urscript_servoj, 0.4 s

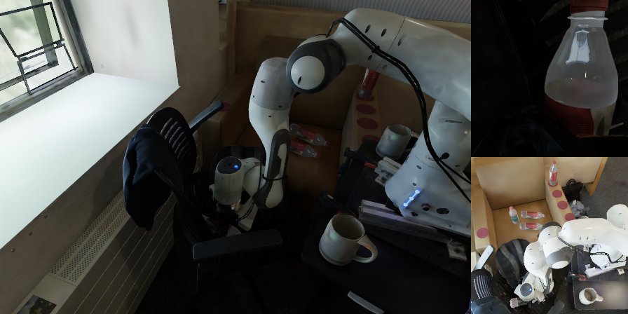R joints 9 79 8 -96 -54 174 49, 470 228 -284, 3 5 -100, -25 97 4, 72. Camera 119 683 588, 43 -63 -65, -82 -57 1
servoj([0.1638, 1.3765, 0.1346, -1.6673, -0.9441, 3.0429, 0.8546])
rq_move(46)

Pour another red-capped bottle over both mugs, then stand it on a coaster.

servoj([0.1638, 1.3728, 0.1343, -1.6739, -0.9442, 3.0429, 0.8547])
rq_move(47)
